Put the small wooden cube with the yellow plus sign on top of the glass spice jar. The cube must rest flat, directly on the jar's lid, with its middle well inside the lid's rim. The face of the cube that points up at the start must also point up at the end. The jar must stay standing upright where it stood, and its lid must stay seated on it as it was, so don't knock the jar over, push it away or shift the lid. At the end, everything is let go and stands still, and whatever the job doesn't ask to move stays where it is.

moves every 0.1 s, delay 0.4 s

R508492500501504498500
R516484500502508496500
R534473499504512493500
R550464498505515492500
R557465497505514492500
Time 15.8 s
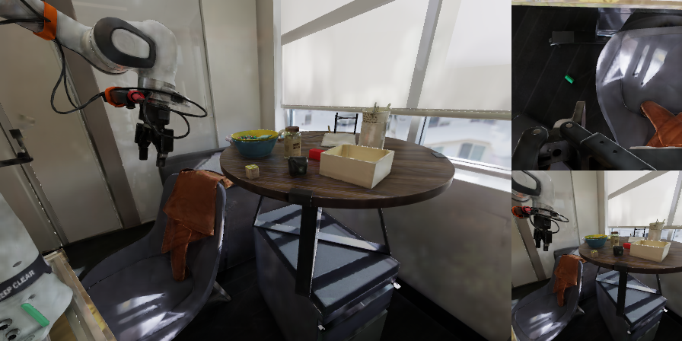C521 R425544378478595479419494558089e360447308

R558471496503513492500
R555478497502512493500
R555485499501511494500
R556489500500511494500
R557490499500510494500
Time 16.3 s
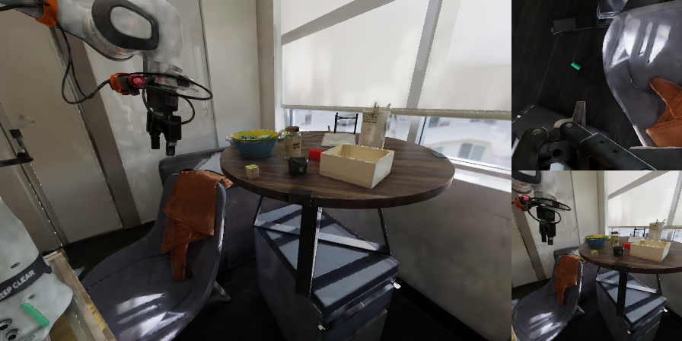C521 R437535378482598487427495568089e360447309

R558492499500510494500
R559494499500511494500
R558495498500511494500
R558497498501511494500
R559499498501511494500
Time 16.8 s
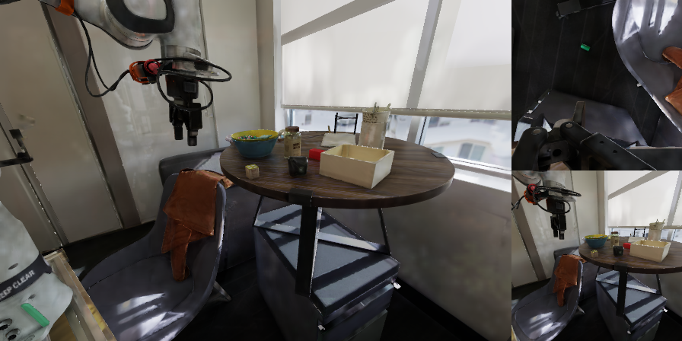C521 R454530377487599493436497577089e364446313

R557501498501510494500
R556504499501510495500
R551506500501510495500
R546507502502509496500
R539506503502508497500
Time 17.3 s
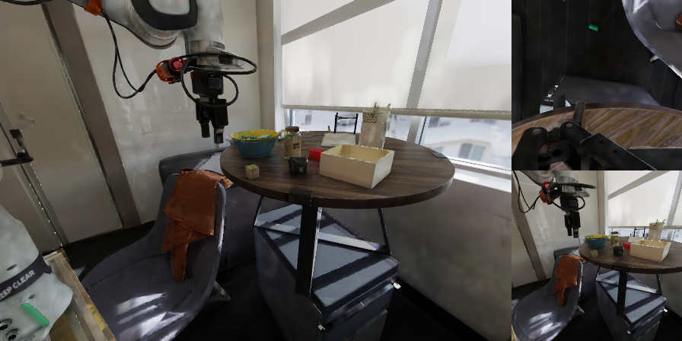C521 R473530376494600497446499584089e372445320

R529503503502506498500
R524503503502505499500
R521503503502503499500
R519504503
R517504503
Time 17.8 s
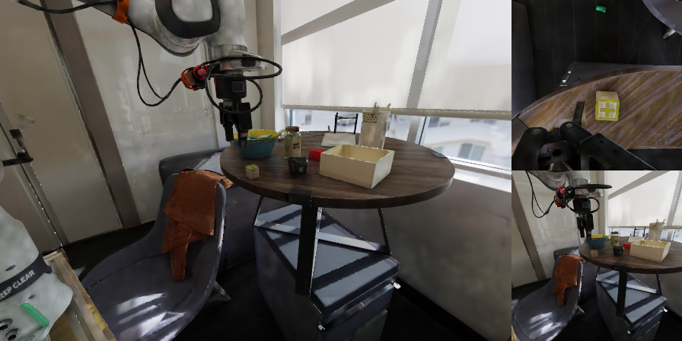C521 R488533375499600499454501589089e380446325

R516504503
R516503502
R516503502
R515502502
R513501502
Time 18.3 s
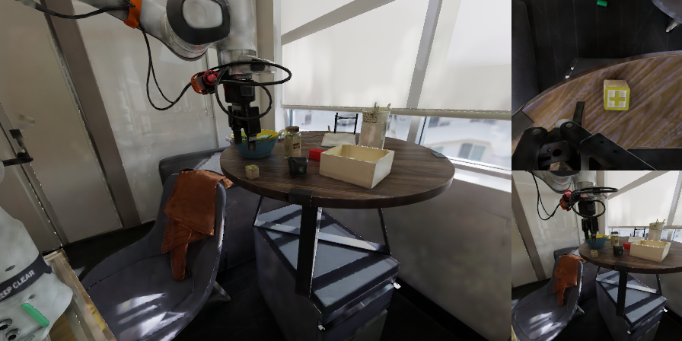C521 R493535375500600499457501590089e384446328

R510499502
R509498502
R508497502
R507497502
R506498501
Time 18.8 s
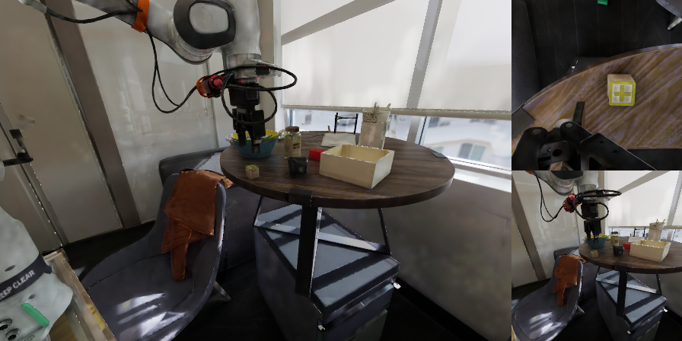C521 R495537375500600499458501591089e386447330

R504499501
R502500501
hold
hold
hold
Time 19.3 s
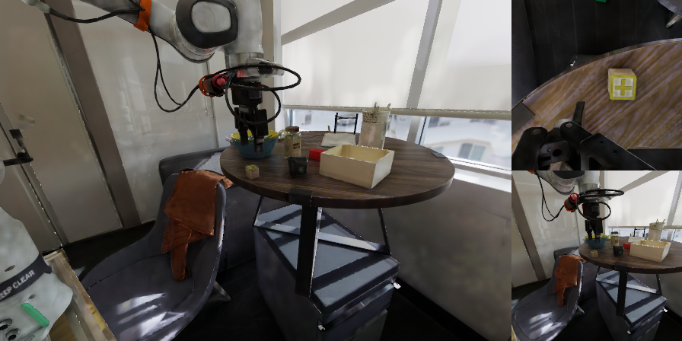C521 R497536376500600500457500591089e387447330

hold
R499515498500501500500
R499530497500502500500
R499532496
R497537496
R496536497
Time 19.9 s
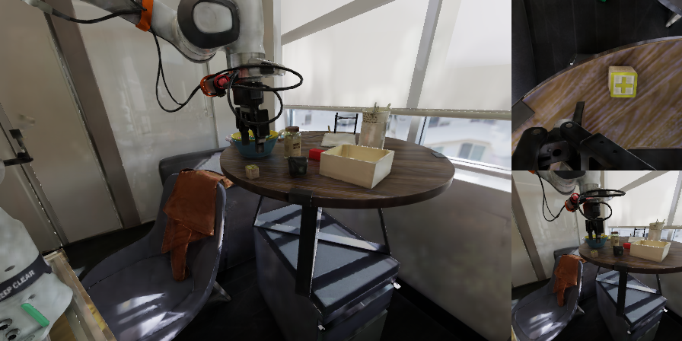C521 R498537376500600500457500590089e388447331

R496529498
R495522498
R495512498
R495506498
R495502498500501500460
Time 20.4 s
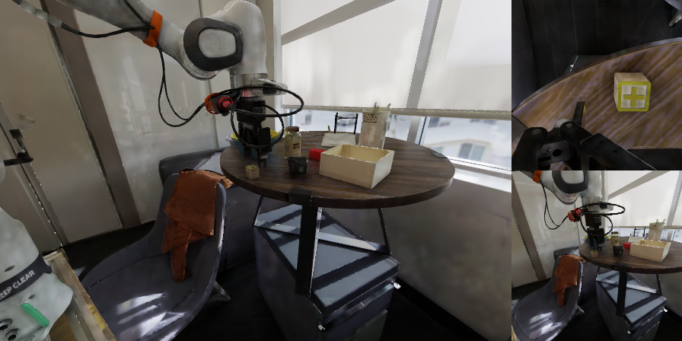C521 R499548375500600500459500591089e390448332

R495502498500500500460
R495502498500500500460
R495502498500500500460
R495501498500500500460
R496500498500500500460
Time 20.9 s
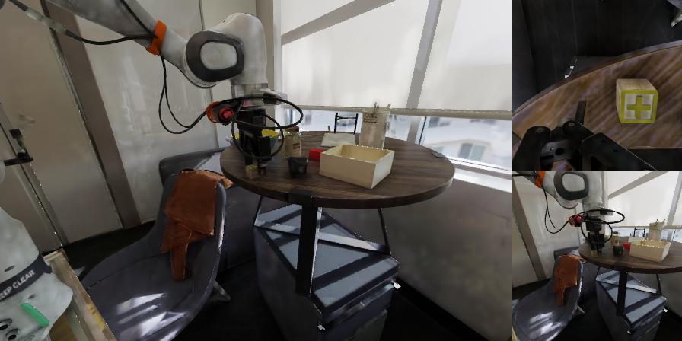C521 R499551375500600500459500591086e391449333

R497499499500500500460
R497498499500500499465
R498498499500500499471
R498498499500500500471
R499498499500500500471
